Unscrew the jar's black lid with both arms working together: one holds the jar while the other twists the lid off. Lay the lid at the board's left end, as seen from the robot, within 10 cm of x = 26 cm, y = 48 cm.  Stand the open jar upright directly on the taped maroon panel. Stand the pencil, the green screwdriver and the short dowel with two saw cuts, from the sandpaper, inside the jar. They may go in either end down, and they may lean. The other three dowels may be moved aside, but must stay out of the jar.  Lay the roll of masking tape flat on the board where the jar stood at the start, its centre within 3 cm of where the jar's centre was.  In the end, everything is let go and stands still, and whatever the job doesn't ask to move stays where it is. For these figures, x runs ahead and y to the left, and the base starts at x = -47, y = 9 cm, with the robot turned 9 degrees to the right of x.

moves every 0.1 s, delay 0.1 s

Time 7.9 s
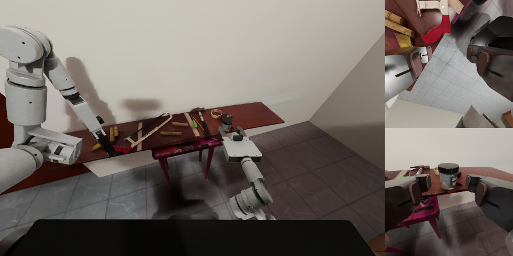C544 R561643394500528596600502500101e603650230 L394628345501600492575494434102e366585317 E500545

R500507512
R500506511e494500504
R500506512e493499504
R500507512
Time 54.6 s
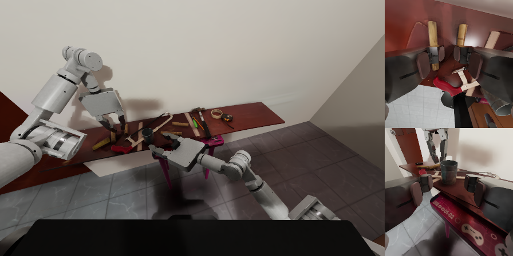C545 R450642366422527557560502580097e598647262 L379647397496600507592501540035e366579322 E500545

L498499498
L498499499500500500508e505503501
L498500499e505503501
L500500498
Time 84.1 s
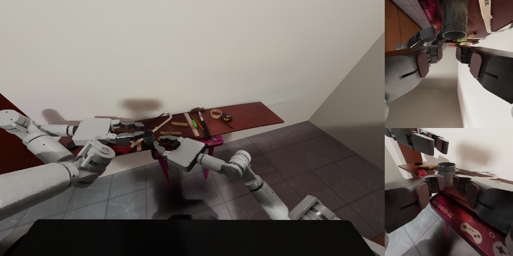C545 R452642366422527556559502581033e600647263 L431625372593527524475498597047e397617305 E500545

hold
hold
hold
hold
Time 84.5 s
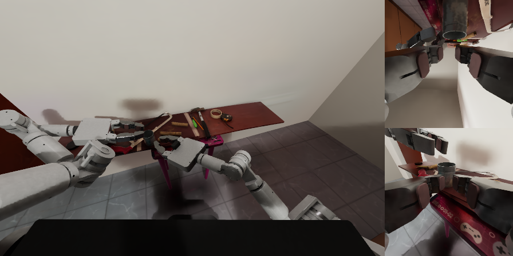C545 R452642366422527556559502581033e600647263 L431625372593527524475498597043e397617305 E500545

hold
hold
hold
L500500500500500500505
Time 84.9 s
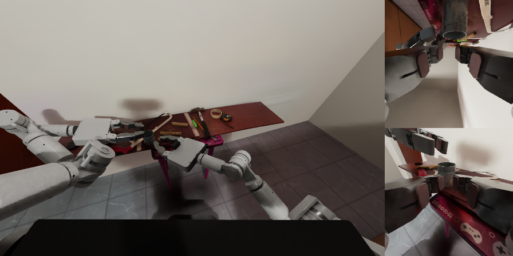C545 R452642366422527556559502581032e600647263 L431625372593527524475498597045e397617305 E500545

hold
hold
L500500501500500500505
hold
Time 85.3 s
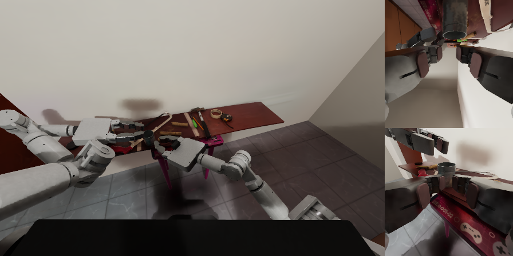C545 R452642366422527556559502581032e600647263 L431625372593527524475498597047e397617305 E500545

hold
L500500500500500500506
hold
hold
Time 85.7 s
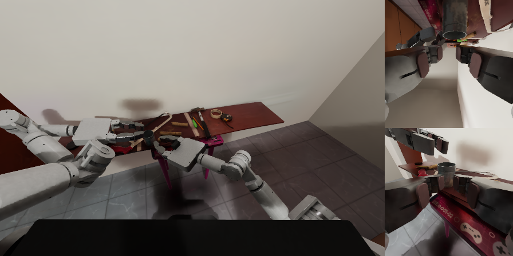C545 R452642366422527556559502581032e600647263 L431625372593527524475498597044e397616305 E500545

L500499500500500500506
hold
hold
hold
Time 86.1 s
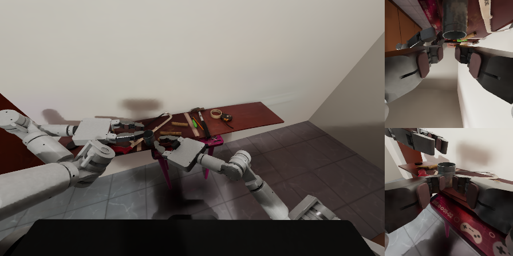C545 R452642366422527556559502581030e600647263 L431625372593527524475498597042e397616305 E500545

hold
hold
hold
hold
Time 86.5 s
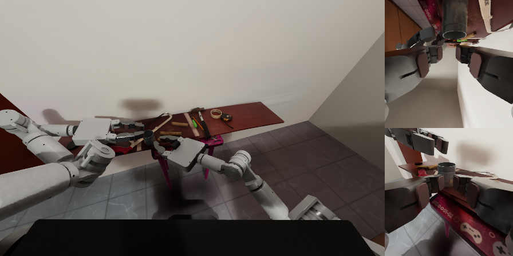C545 R452642366422527556559502581033e600647263 L431625372593527524475498597047e397616305 E500545

hold
hold
hold
hold
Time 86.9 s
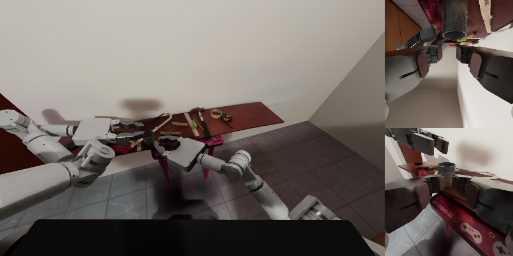C545 R452642366422527556559502581032e600647263 L431625372593527524475498597046e397616305 E500545

hold
hold
hold
hold
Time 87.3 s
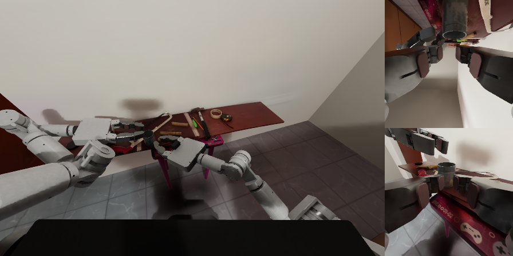C545 R452642366422527556559502581034e600647263 L431625372593527524475498597044e397616305 E500545

L500500500500500500505
hold
hold
L500500500500500500506
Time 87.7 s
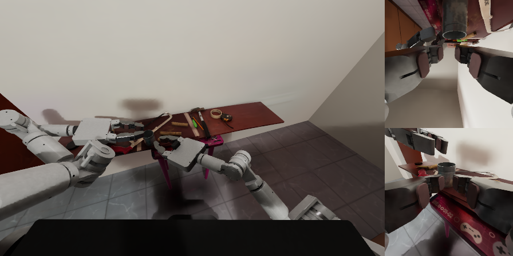C545 R452642366422527556559502581032e600647263 L431625372593527524475498597045e397616305 E500545

hold
hold
L500500500500500500505
hold
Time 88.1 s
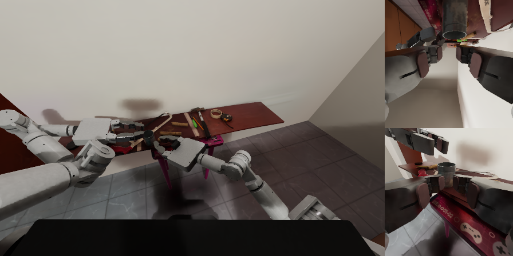C545 R452642366422527556559502581034e600647263 L431625372593527524475498597047e397616305 E500545

hold
L500500500500500500505
hold
hold
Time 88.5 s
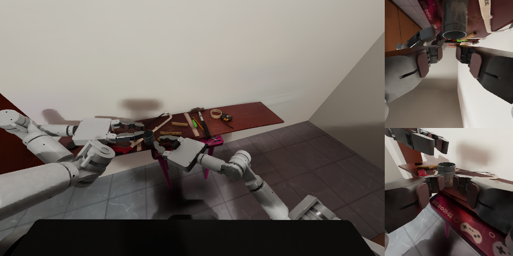C545 R452642366422527556559502581032e600647263 L431625372593527524475498597044e397616305 E500545

hold
hold
hold
hold
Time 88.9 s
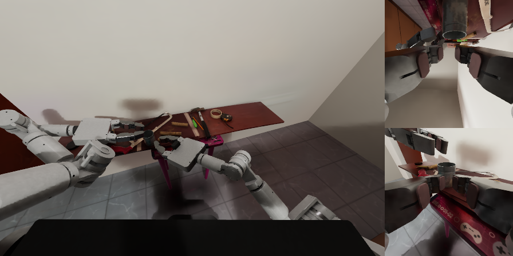C545 R452642366422527556559502581032e600647263 L431625372593527524475498597043e397616305 E500545

hold
hold
hold
hold
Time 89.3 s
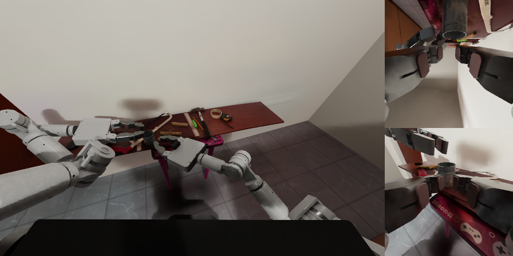C545 R452642366422527556559502581032e600647263 L431625372593527524475498597046e397616305 E500545

hold
hold
L500499500500500500505
hold
